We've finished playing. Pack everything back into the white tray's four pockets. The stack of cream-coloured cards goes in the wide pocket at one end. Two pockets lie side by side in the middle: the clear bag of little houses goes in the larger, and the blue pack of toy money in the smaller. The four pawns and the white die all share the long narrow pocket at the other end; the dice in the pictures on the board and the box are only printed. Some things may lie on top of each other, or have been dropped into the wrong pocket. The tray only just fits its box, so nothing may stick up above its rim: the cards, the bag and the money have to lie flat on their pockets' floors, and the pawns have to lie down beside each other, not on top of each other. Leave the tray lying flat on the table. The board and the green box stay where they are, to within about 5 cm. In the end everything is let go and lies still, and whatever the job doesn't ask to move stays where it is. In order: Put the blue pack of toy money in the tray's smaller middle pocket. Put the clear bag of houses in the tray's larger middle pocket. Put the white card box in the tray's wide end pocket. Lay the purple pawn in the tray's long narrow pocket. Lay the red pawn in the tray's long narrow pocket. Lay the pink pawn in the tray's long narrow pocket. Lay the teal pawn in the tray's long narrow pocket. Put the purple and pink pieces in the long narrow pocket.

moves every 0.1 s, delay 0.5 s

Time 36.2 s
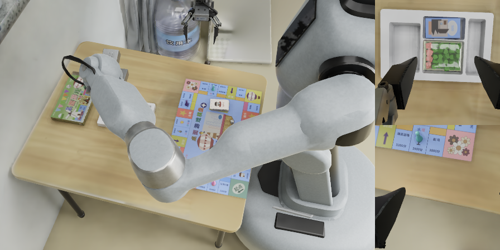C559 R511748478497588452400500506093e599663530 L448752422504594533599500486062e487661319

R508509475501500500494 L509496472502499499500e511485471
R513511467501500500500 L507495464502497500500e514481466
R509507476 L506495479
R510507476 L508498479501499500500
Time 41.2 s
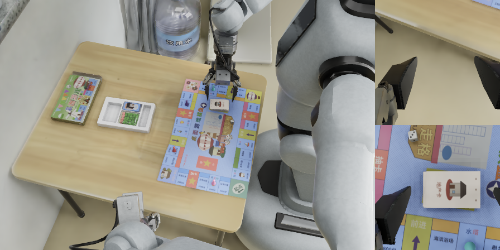C559 R527770433496591460400500509083e595682523 L466743327493587550599501512062e548645257

R500508501
R500506501
R500504501
R500503501
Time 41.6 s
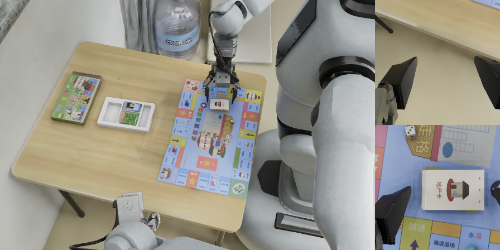C559 R527773433496591460400500509083e595683522 L466743327493587550599501513062e548645257

R500502501500500500475
R500501501500500500475
R499501501500500500483
R500501501500500500493
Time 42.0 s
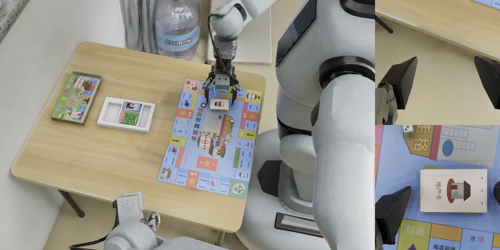C559 R527775433496591460400500509083e595684521 L466743327493587550599501513062e548645257

R500501501500500500494
R500501501500500500494
R500501501500500500504
hold
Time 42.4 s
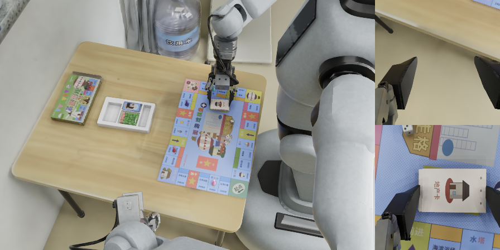C559 R527775433496591459400500509065e595684521 L466743327493587550599501513062e548645257

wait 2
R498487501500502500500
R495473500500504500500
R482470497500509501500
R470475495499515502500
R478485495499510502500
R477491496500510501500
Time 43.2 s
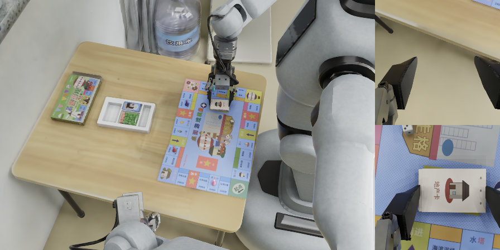C559 R527775433496591459400500509065e595684521 L466743327493587550599501513062e548645257

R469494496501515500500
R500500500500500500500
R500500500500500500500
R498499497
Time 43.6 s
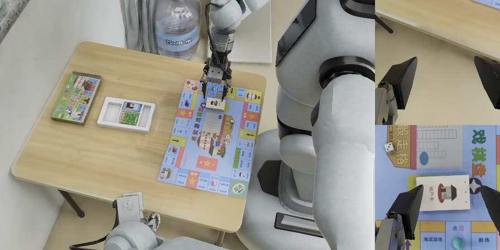C559 R520767433490591460403500524059e593681522 L466743327493587550599501513062e548645257

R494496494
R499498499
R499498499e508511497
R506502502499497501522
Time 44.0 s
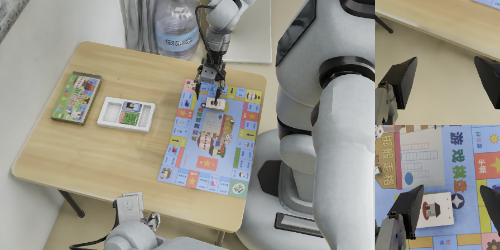C559 R515765430486590458405500530059e582670527 L466743327493587550599501513062e548645257

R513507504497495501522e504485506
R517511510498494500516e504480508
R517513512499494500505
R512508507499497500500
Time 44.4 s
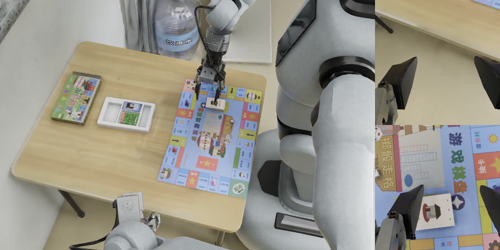C559 R514764429486589458405500532059e582670527 L466743327493587550599501513062e548645257

R509509506499497500500
R508510505499496500500
R509511507500496499500
R506507504
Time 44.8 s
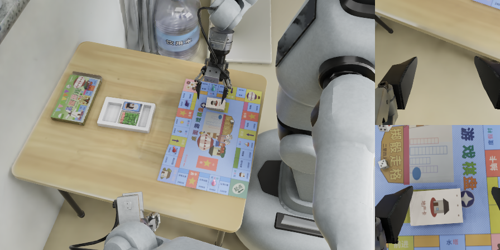C559 R518767430487587453403499525080e585668528 L466743327493587550599501513062e548645257

R503507503
R502508501
R502509501
R502508500
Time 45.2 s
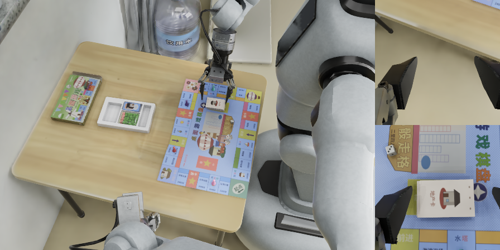C559 R522770432489586451402500521081e587667528 L466743327493587550599501513062e548645257

R502507501
R502505500
R501504500
R501502500500499500471
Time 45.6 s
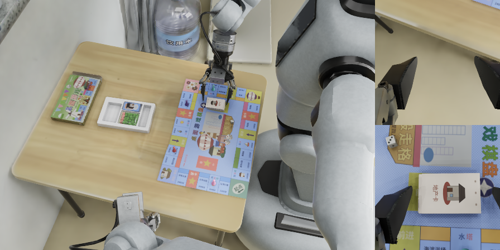C559 R523773433490586451402500520081e587667528 L466743327493587550599501513062e548645257

R501501500500499500471
R501501500500499500480
R501501501500499500488
R502501501500499500488
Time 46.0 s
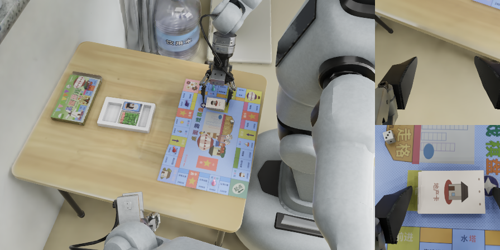C559 R523775433490586451402500520081e586668528 L466743327493587550599501513062e548645257

R502501501500500500488
hold
hold
hold
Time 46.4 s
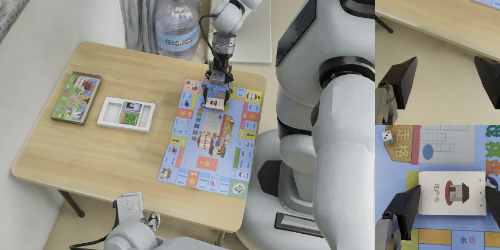C559 R523775433490586450402500519064e586668528 L466743327493587550599501513062e548645257

hold
R501493500
R500485500
R490476498500505501490
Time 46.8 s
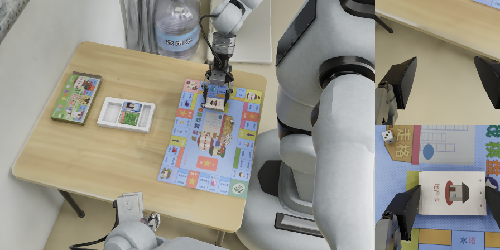C559 R523775433490586450402500519064e587668528 L466743327493587550599501513062e548645257

R480470496500510501490
R471476495500514502490
R463483494500516502490
R474490494499510501490
R472494494499510502490
R465498498500515501490
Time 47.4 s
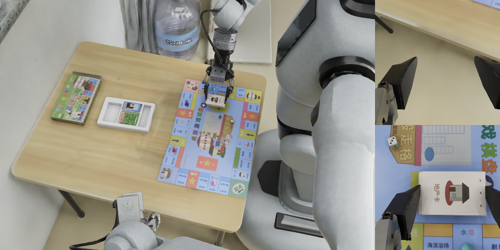C559 R522770434489587452403501525064e588667529 L466743327493587550599501513062e548645257

R472497496500510501490
R471497497500511501490e479499497
R465498497500515501490e467490498
R473499499501510501490
